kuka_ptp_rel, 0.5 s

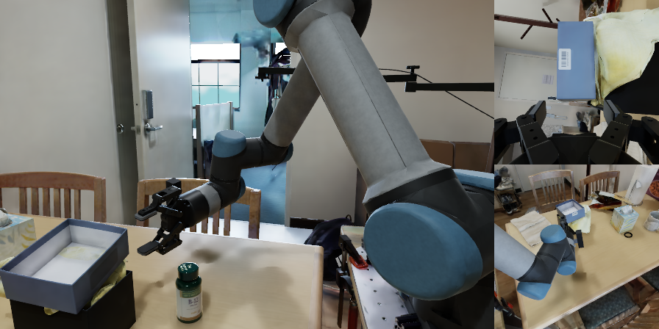R joints -224 -53 106 -68 -21 -84, 565 -42 162, 41 91 -9, 9 -14 -99, 70. Camera 253 522 443, 18 -96 -22, -98 -19 1

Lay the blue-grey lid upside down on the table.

PTP_REL {A1 2.19, A2 0.22, A3 0.25, A4 -1.78, A5 1.74, A6 1.42}
GRIP(69.5)
